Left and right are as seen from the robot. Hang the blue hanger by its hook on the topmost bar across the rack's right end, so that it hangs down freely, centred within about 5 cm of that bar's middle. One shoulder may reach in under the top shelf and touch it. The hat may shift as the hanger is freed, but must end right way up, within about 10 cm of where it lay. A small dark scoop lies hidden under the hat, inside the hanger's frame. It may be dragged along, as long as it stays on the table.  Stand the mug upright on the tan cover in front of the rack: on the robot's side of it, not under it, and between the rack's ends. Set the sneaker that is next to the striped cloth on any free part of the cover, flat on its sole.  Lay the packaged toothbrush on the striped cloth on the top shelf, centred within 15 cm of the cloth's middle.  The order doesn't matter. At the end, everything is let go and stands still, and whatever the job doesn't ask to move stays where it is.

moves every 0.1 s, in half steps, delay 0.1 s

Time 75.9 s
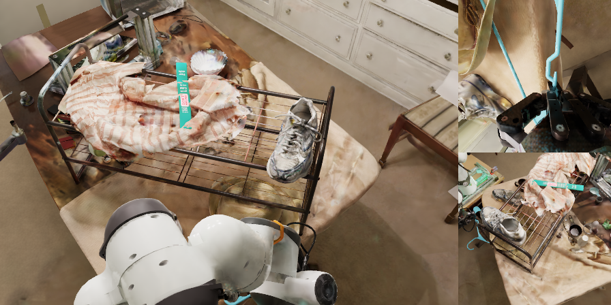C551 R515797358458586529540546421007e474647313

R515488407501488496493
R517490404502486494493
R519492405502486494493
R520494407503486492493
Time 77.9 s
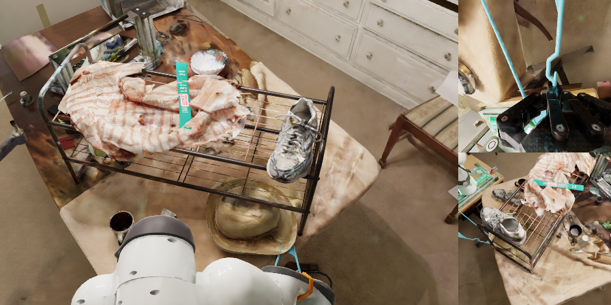C551 R526796321458588524554545429007e476646305

R500496503
R500496503
hold
hold
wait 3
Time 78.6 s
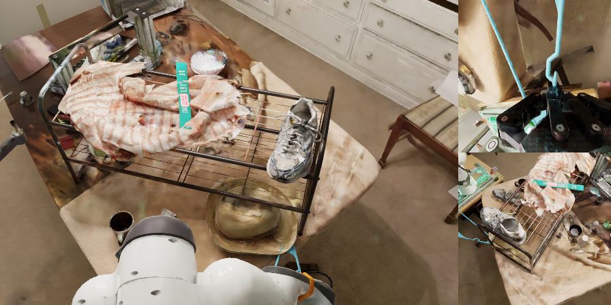C551 R526796321458587524554546429007e476646305

hold
hold
R519496482
R539494464
R565490444500498497493
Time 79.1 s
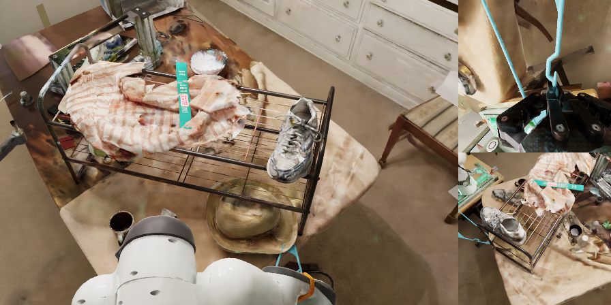C551 R528795321459588525554545429007e476647305

R581490427501496496493
R609476430502488481493
R632464439504480470493
R646452467504470460493
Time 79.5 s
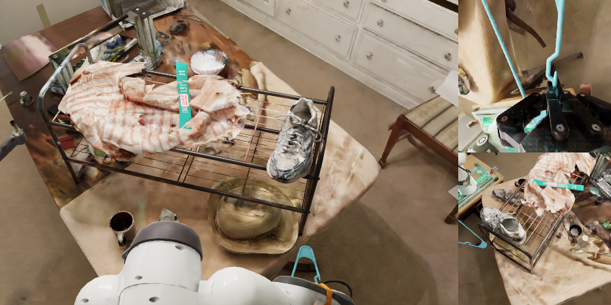C551 R542789312467590526560542432007e477647303

R653444491503466454493
R653444522503462451493
R650446550504460450493
R647450578506456451493
